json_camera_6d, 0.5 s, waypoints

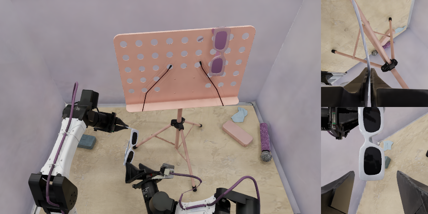R -96 224 839, -30 -80 53, 61 26 75, 67. L -152 82 912, 48 24 85, 22 -96 15, 2. Camera 1017, -1 -65 -76
{"right": {"position": [-0.096, 0.224, 0.839], "rotation": [0.730, -0.548, -0.408, 0.612, 0.260, 0.747], "gripper": 0.067}, "left": {"position": [-0.152, 0.082, 0.912], "rotation": [-0.851, -0.116, 0.513, 0.219, -0.965, 0.146], "gripper": 0.002}}

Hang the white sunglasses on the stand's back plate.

{"right": {"position": [-0.108, 0.211, 0.848], "rotation": [0.738, -0.542, -0.402, 0.602, 0.259, 0.756], "gripper": 0.068}, "left": {"position": [-0.153, 0.083, 0.913], "rotation": [-0.855, -0.109, 0.506, 0.216, -0.964, 0.157], "gripper": 0.000}}
